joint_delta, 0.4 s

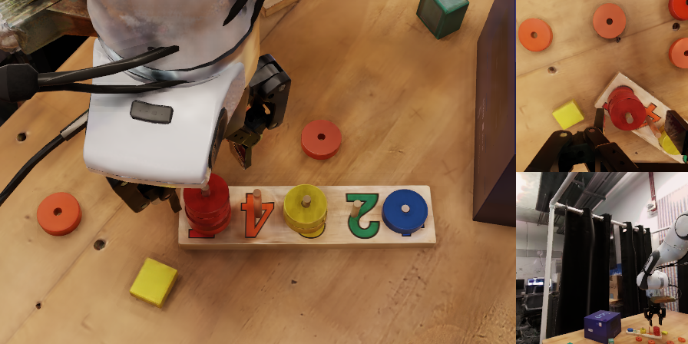R joints 9 17 -23 -118 9 132 -6, 568 -127 74, -2 3 -100, 24 97 2, 56. Camera 768 -289 581, -30 34 -89, 75 67 0

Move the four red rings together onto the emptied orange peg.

R503484498481477519488499
